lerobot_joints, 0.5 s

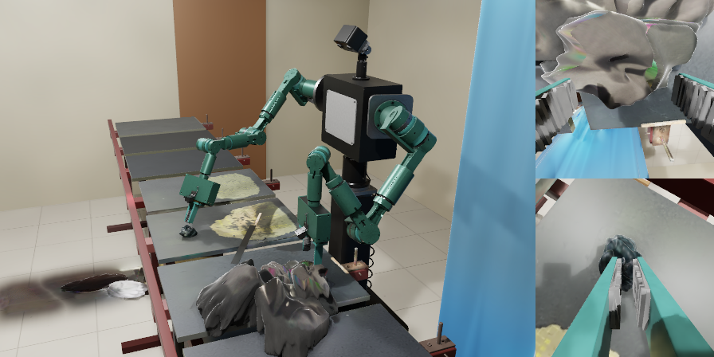R joints -43 98 87 -47 2 63 -11, 639 -50 66, 44 27 -86, 53 -85 1, 10. L joints 50 71 -83 -109 -36 143 -37, 358 462 127, 0 -1 -100, -4 -100 1, 80. Camera 949 1673 863, -32 -88 -34, -94 35 0
{"right_j1.pos": -42.6, "right_j2.pos": 98.3, "right_j3.pos": 87.4, "right_j4.pos": -46.5, "right_j5.pos": 2.3, "right_j6.pos": 63.3, "right_j7.pos": -10.6, "right_grip.pos": 13, "left_j1.pos": 50.2, "left_j2.pos": 71.0, "left_j3.pos": -82.6, "left_j4.pos": -108.7, "left_j5.pos": -35.8, "left_j6.pos": 142.9, "left_j7.pos": -36.6, "left_grip.pos": 100}

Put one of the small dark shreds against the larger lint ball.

{"right_j1.pos": -41.4, "right_j2.pos": 98.9, "right_j3.pos": 88.1, "right_j4.pos": -43.4, "right_j5.pos": 2.5, "right_j6.pos": 58.6, "right_j7.pos": -11.6, "right_grip.pos": 9, "left_j1.pos": 50.2, "left_j2.pos": 71.0, "left_j3.pos": -82.6, "left_j4.pos": -108.7, "left_j5.pos": -35.8, "left_j6.pos": 142.9, "left_j7.pos": -36.6, "left_grip.pos": 100}
